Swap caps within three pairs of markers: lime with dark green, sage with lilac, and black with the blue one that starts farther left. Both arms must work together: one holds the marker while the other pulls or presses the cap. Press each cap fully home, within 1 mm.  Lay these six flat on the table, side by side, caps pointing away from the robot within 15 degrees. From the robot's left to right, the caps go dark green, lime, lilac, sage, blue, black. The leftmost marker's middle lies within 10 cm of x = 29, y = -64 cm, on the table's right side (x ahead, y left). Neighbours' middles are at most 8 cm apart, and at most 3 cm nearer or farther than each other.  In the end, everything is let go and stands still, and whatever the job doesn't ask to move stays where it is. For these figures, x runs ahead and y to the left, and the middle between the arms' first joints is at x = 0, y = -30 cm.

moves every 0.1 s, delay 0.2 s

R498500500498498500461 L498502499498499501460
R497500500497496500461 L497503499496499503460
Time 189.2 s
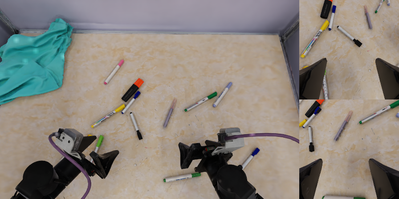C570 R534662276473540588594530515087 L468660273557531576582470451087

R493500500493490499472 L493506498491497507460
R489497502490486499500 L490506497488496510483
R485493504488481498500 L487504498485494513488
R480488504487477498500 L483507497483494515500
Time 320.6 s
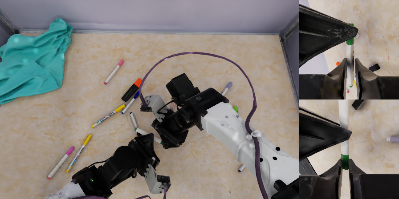C570 R511671274446582482540543581011 L503671278570554548474581447012

R500498501501500500490
R500498501
R500498501
R500498501
R500498501
R500498500
R500498501
R501498500 L500499500501499501490
R503498499500499500490
R506498498499499499490 L500499499501498501490
R509498496 L500499499501498502490
R509498496499499498490 L499499499501497502490
R511498494498498498490 L499499500501497502490
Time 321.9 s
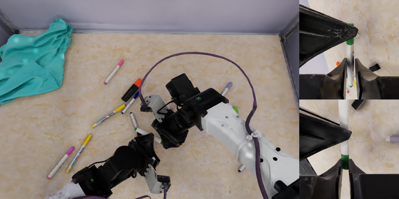C570 R511671274447583483540543581011 L503670278569554548474581447012

R512499492498498498490 L498500500501497502490
R513499492497498498490 L498501499
R514500491497499498490 L498502499
R514499491497499498490 L497502500
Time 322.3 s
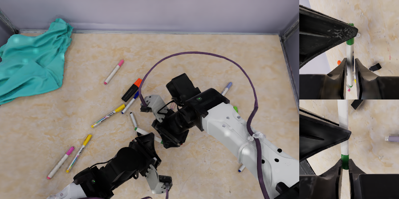C570 R512671274447583483539541583011 L503670278568554550473581448012

R514500492497499498490 L497502500
R513500493497500498490 L497502501
R512500494496500498490 L496502501
R512500494496500498490 L496502501
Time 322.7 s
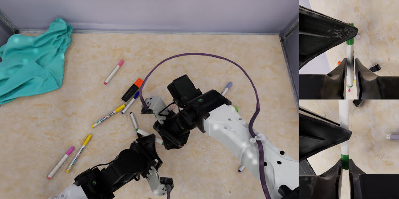C570 R512671273447583483538541583011 L504670278568554549473581449012

R511500494496500497490 L496502501
R511500494496500498490 L496502501
R511500494496500497490 L496502501
R511500494496500497490 L496502501
R510501494497500497490 L496503501
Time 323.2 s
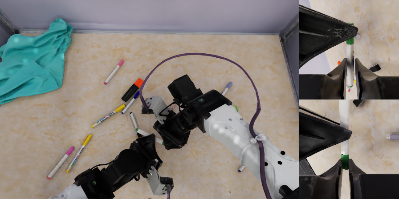C570 R513671273447583483537541583011 L504670278568554550473581448012

R508501494497500497490 L496503501
R503500497 L497502500
R492499502502499502490 L504499497499502498490
R488499506504499504490 L508497495500504497490
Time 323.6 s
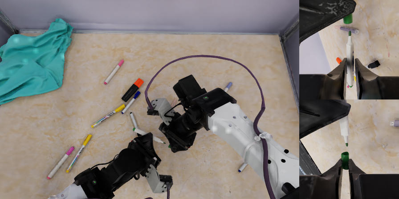C570 R518671270451585478541544580011 L501671279564556553473581447012

R489499508504500504490 L509496495500504496490
R490499507504500504490 L508496496500504496490
R490499506503500504490 L508496496500503497490
R492499504502500503490 L507497496500503497490
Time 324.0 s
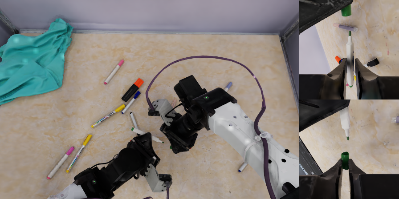C570 R518671270451585478541544580011 L501671279563557553472580447012

R494499501 L505497498
R496499500 L503498499
R498499499
R499499498
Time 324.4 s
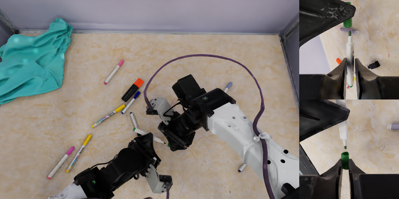C570 R517671272450584481539542582011 L502670279566555551473581448012

hold
hold
hold
hold
